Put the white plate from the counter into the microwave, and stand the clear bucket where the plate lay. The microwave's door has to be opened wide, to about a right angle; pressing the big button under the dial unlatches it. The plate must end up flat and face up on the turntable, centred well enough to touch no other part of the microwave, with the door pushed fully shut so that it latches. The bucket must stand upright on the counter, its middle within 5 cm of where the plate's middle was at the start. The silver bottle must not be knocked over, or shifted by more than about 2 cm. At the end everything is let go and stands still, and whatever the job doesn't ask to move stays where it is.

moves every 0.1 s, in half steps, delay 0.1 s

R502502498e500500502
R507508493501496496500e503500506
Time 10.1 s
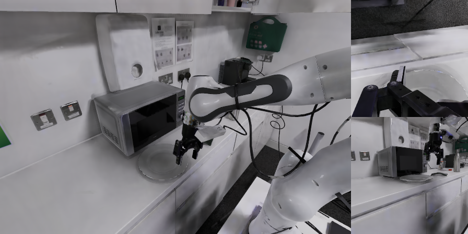C530 R511631376488596476426475437088e614535325

R516516486505490489500e506500513
R527524478508484483500e509498523
R537534473511478474500e513498535
R546540470514474468500e514496547
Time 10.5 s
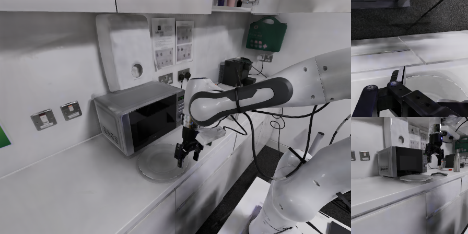C530 R514634373496598479429482431088e615535327

R555544472519470463500e513496555
R560546478523468461500e509496563
R561546486529464460500e505496568
R558542494535460461500e500496573
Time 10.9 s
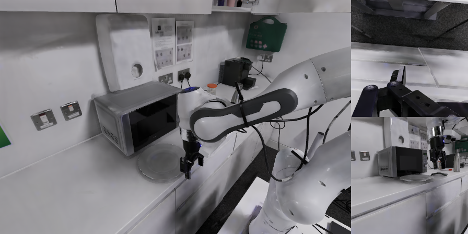C530 R522641370516598492441503419088e617535335

R553538505541456462500e492496574
R542532514548454465500e484496577
R530526524552450469500e476496576
R512518531557448474500e468496575
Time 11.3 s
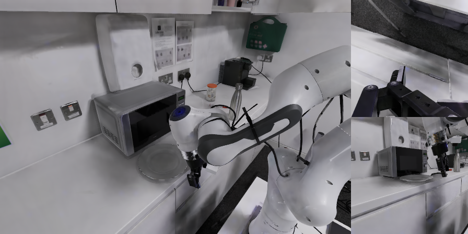C530 R529647371531593521465532412088e616535345

R494510533560448480500e459498570
R474502532561446488500e452498565
R457494528560444496500e449498559
R440486520559444502500e446500552
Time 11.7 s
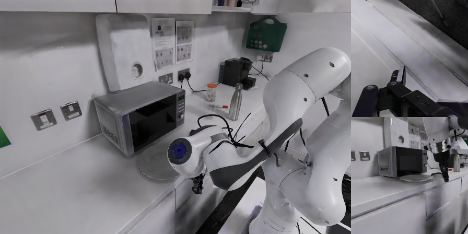C530 R526648376526578556494560420088e611534354

R428480508555444507500e444500546
R421476495552446513500e443500538
R415474483547446516500e443500530
R416474473541450519500e445500524
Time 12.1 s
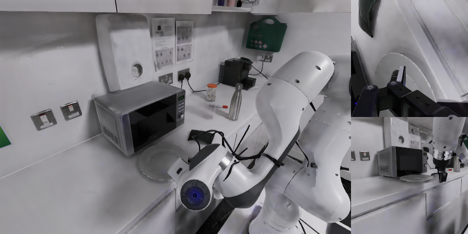C530 R515645376501561579511579440088e604534360

R421474466535454520500e450500517
R430476463531460518500e453500512
R441478466524466517500e459500510
R454482470520474513500e467500507
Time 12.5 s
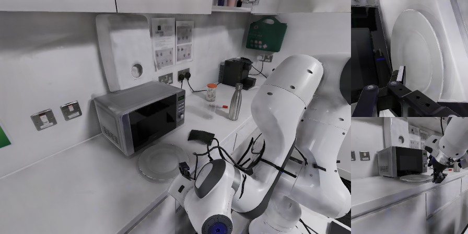C530 R504642370476547585515588455088e599534363

R469488480513482510500e476500503
R483492490509490507500e484500500
R492494499506496503500
R495494505
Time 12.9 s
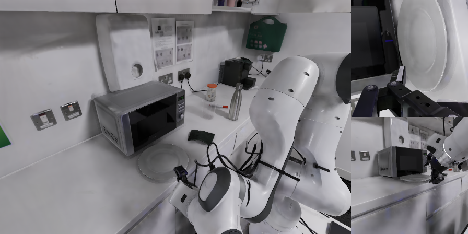C530 R500641367468543585515590460088e596534364

R497496504
R497496504
R496496503
hold
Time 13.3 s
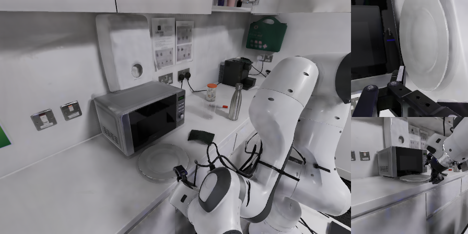C530 R500641367468541585515591462088e596534364

hold
hold
hold
hold
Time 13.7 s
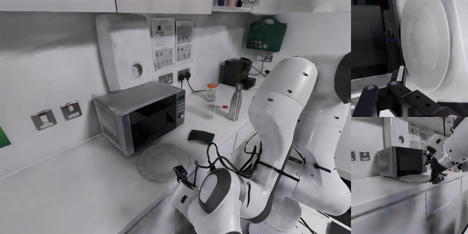C530 R500641367468541586515591462088e595534363

hold
R494520503506500503460
R491540507513500506460
R487556512519500508460
R485568512521500507460
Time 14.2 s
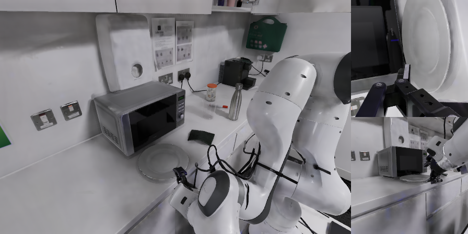C530 R500643369467536587512593466066e591534358

R480558519517500504460
R477544525510500501465
R474528534504500499475
R477520537498500498484
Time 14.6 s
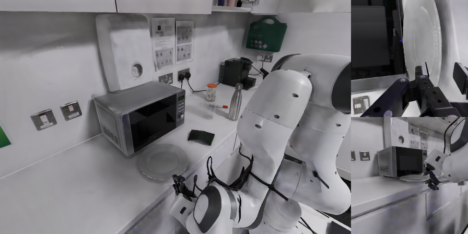C530 R497649372466527590510596475029e582532347

R486516528496500499494
R490514528494500499500
R493514525494500497500
R493516525494500497500
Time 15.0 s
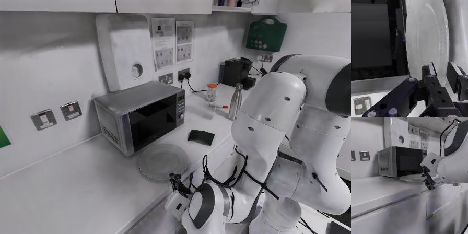C530 R495649376466526590509597476022e580533345

R496516519494500497500
R496516519494500497500
R496516519494500497500
R495518521494500497500
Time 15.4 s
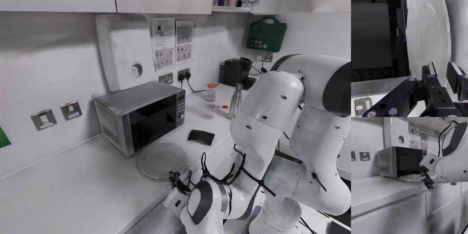C530 R494649378465526590509597476022e580533345

R495518523494502497500
R497518521494502497500
R498516516494500497500
R499516510494500497500
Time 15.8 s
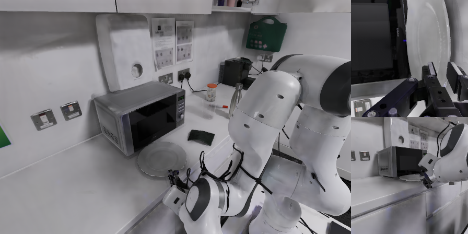C530 R493649381466526590509597476022e579533346

R501516508494500497500
R503516506494500497500
R503516506494500497500
R503514506494500497500
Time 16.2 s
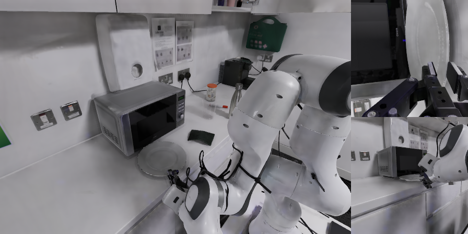C530 R493650381466527590509596474022e579533346

R502510502
R502504498
R501500496
R501498494
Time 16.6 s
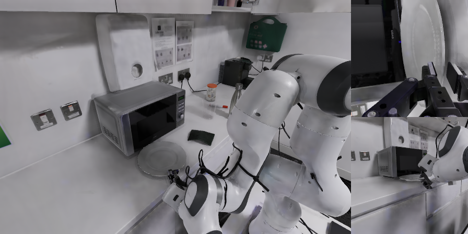C530 R493651382466529590509596472022e579533346

R501498496
R501498496
hold
hold
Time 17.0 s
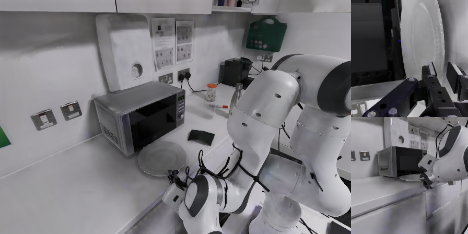C530 R493651381466529589510596473022e579533346

hold
hold
hold
R502498502500502500478
R502498502500502500478
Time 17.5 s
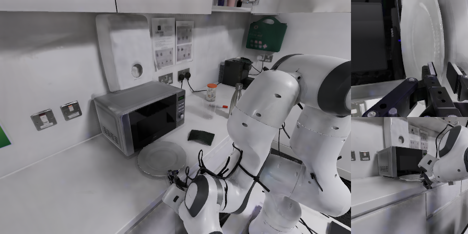C530 R493651381466529589510596473020e579533346

R502498500500502500480
R502498500500502500490
hold
hold
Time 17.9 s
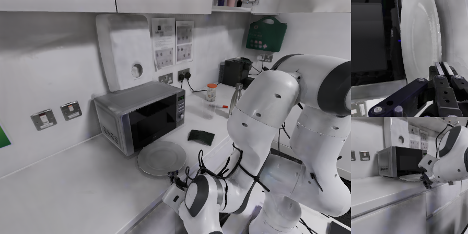C530 R493651381466529589510596472004e579533346

hold
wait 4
R500484502
R500470502
R500436502
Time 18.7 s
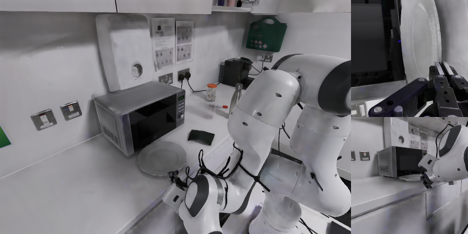C530 R493651381467530590511595472004e581533348

R498404502
R500418502
R502444502
R506470503
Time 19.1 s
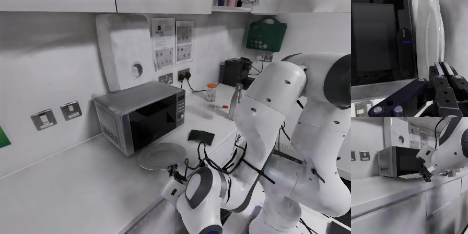C530 R493641381468531590511595471005e588533355

R504484501
R500490500
R498492500506496501495
R496492501504496501495
